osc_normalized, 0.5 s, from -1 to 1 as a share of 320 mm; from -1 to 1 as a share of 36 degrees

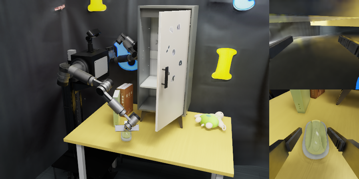R 384 -216 80, -36 76 -54, 91 42 -1, 52. L 361 414 492, 78 2 -62, -62 3 -78, 92. Camera 983 -1677 974, -32 88 -34, 94 34 0

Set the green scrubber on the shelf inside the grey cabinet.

[-0.023, 0.040, -0.056, 0.000, 0.000, 0.000, -0.13, 0.000, 0.000, 0.000, 0.000, 0.000, 0.000, -1.00]
